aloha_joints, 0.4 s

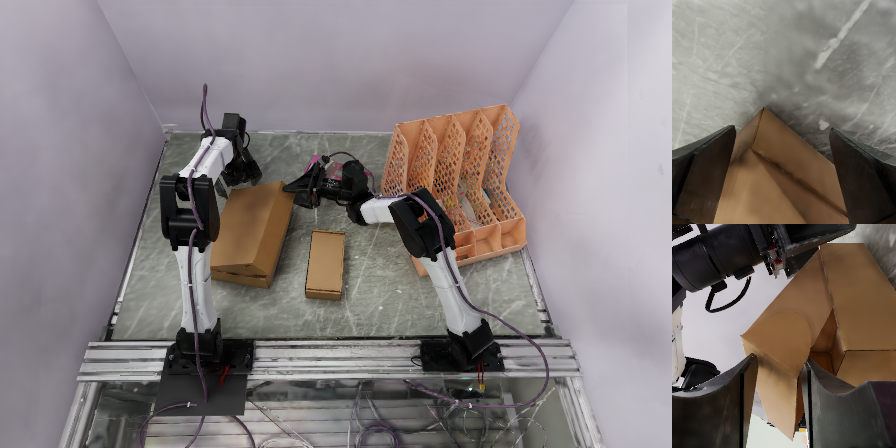R joints 32 143 89 52 -46 90, 420 136 119, 20 98 -2, -2 -2 -100, 38. L joints -3 130 109 -52 -12 -33, 482 291 52, 30 19 -94, 53 -85 0, 84. Camera -186 43 943, 52 -4 -85, -1 -100 4
[-0.059, 2.265, 1.904, -0.912, -0.217, -0.581, 0.92, 0.564, 2.489, 1.561, 0.905, -0.800, 1.573, 0.42]

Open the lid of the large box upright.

[-0.063, 2.270, 1.908, -0.917, -0.241, -0.588, 0.92, 0.565, 2.486, 1.548, 0.916, -0.781, 1.575, 0.41]
